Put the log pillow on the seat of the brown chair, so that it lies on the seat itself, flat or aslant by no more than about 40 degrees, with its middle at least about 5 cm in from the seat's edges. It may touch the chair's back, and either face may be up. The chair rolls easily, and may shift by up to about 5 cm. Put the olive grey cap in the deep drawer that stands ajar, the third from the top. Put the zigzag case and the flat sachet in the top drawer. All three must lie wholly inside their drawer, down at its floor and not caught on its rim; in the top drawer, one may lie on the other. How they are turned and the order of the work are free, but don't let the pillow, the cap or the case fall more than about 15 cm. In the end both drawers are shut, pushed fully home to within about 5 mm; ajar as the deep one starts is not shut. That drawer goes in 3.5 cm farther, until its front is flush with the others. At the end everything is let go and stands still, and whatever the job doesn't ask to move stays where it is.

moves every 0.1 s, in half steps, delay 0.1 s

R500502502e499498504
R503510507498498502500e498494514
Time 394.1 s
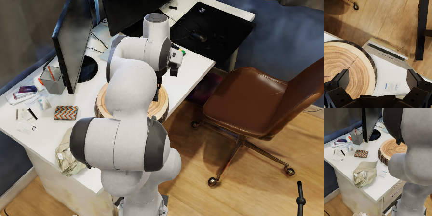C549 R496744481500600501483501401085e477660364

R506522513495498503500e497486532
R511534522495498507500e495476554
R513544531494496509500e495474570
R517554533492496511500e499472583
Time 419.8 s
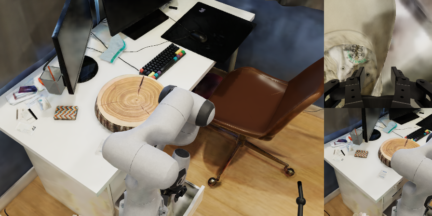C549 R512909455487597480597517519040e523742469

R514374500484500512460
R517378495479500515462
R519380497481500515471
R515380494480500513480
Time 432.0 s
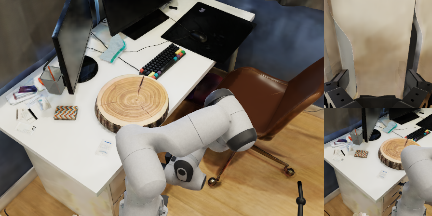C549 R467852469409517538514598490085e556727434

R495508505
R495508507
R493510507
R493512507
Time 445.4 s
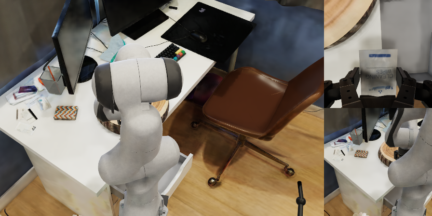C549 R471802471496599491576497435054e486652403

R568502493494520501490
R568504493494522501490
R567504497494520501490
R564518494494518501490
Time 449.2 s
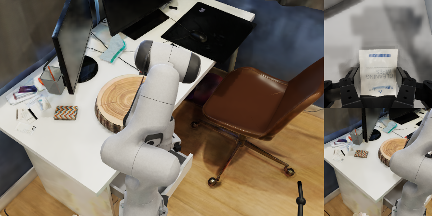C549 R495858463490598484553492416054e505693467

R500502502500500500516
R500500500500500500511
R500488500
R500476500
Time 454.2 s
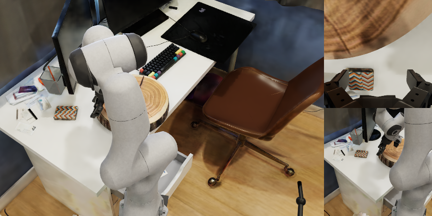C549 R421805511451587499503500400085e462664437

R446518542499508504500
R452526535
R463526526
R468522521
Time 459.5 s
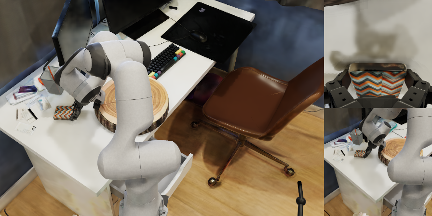C549 R393825522448585501498500400078e466685463

R524468488
R533452481
R538440468
R539438460
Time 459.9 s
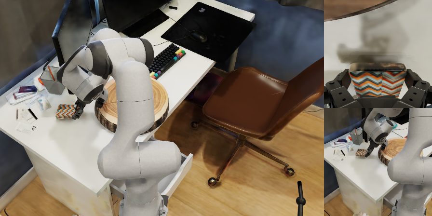C549 R398819520448586501498500400078e468680459

R521462471
R506486489
R496504501
R497502504
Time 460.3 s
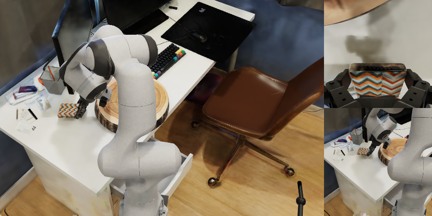C549 R402813515448586501498500400078e471673453

R500496502
R500494502
hold
hold
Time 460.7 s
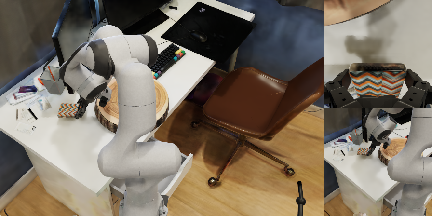C549 R402813516448585501498500400078e471673453

hold
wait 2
R518488479
R533476457
R544466444
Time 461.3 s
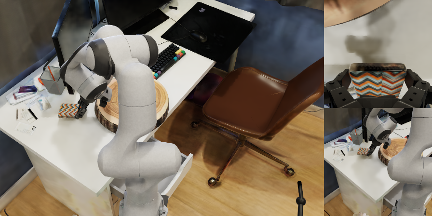C549 R405811512448585501498500400078e472671450

R543468448500496500490
R543476450500494500490
R547482451500494500490
R552486454500490500490
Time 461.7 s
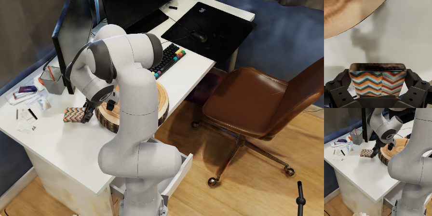C549 R415806501448586499501500400078e475663440

R554492456500486500490
R557496461500484500490
R559500461500482500490
R557498461500480500490
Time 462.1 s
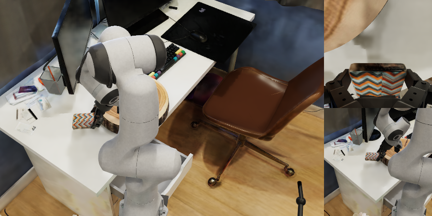C549 R426804493449586494512500401078e477659432

R557500461500482500490
R559500461500482500490
R559500459500480500490
R559500461500480500490
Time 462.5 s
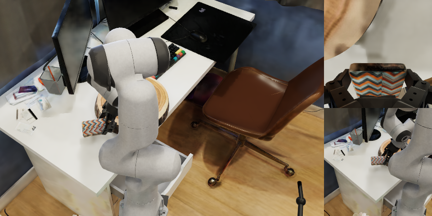C549 R438805484450586487526500403078e479656426

R559500461500482500490
R559500461500482500490
R559500461500482500490
R559498461500480500490
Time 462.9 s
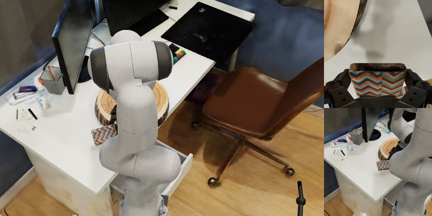C549 R450805476452586481538500407078e480655422

R561500461498480500490
R559500461498482500490
R561500463500482500490
R561500461500480500490
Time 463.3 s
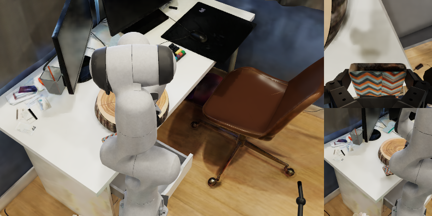C549 R462805468455585474550500413078e482654418

R559500459500480498490
R559502461500482500490
R559504461500480500490
R561506461500480500490
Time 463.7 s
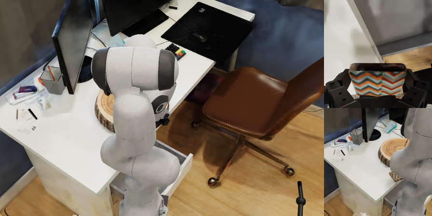C549 R472805461458586469560500420078e483653416

R556522465500482498490
R550536466500482500490
R546544469500482500490
R533558481500484500490
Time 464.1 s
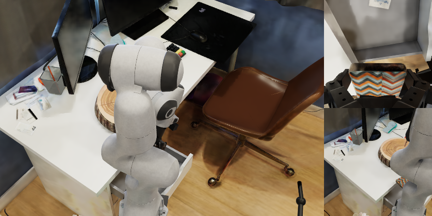C549 R484811452463585463571500430078e488655421

R522566491500488498490
R511572496500488498490
R508572499500490500490
R506570503500494500490
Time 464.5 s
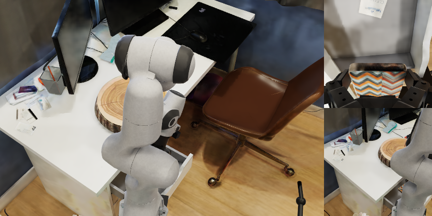C549 R487823450467586460576500435078e496661434

R499572504500494500490
R500576502500494500490
R500574502500494498490
R501570504500494498490
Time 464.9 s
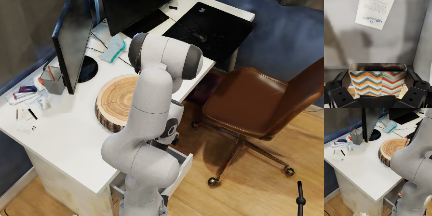C549 R486837450468585459578500438078e503672449

R501564504
R502554502
R504546503
R502526500
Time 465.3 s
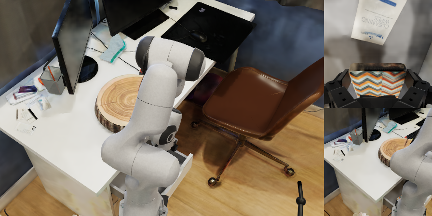C549 R486850450469585458580499439078e507683459

R502522502
R502520502
R502526500
R502524500
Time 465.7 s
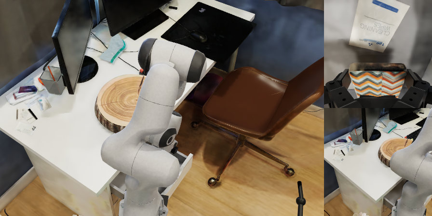C549 R486854450469585458580499439078e508688462

R502518502
R502516502
R502520500
R502520500
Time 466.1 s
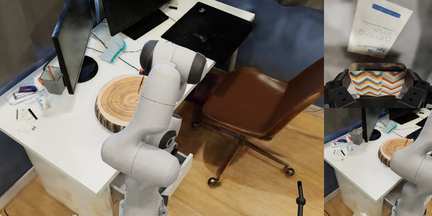C549 R486856450469585458580499439078e509691464

R502512500
R502506502
hold
hold
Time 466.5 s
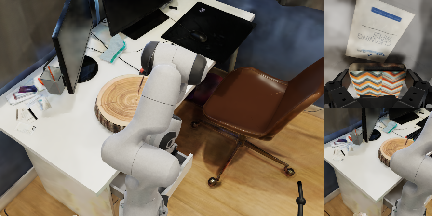C549 R487859451469586458580499440078e509693465

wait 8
R500500500500500500514
R500500500500500500507
R500500500500500500507
hold
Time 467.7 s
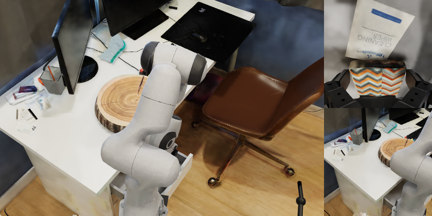C549 R487859451469586458580499440084e509693465

R503486505
R505474507
R515428517
R523396522
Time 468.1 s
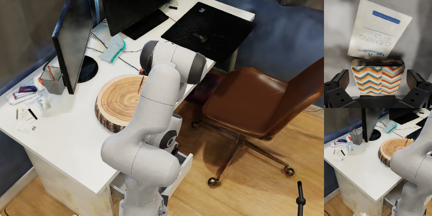C549 R488854452469586459580499440085e507686460

R528376525500500502460
R527380521500500502460
R525390518500500500460
R527388521500500500460
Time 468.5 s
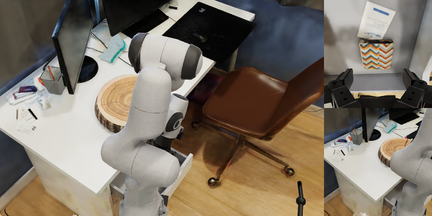C549 R494829458469586459580500440065e501668444

R514430512498500500460
R504478501498500502460
R497514493498498502460
R498508498500500500462
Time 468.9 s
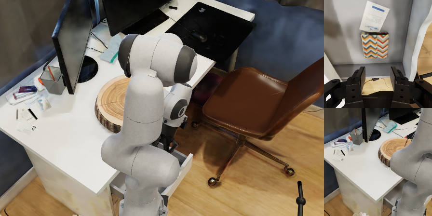C549 R496821459469586458580499440034e497661434

R501494504502500500471
R498494500500500500479
R498500498500500502488
hold
